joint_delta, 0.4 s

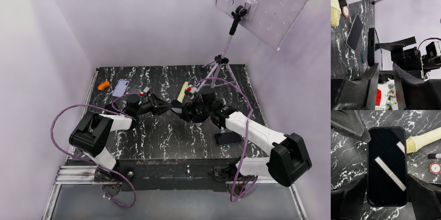R joints 32 76 48 -8 -19 -2, 290 -66 141, 49 67 -56, 74 -66 -15, 75. L joints -23 97 36 51 42 -85, 315 21 159, 42 -90 -12, 6 -10 99, 25. Camera -122 23 851, 51 2 -86, 0 -100 -2

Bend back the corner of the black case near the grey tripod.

R502497500503502503459 L500508480504501501499
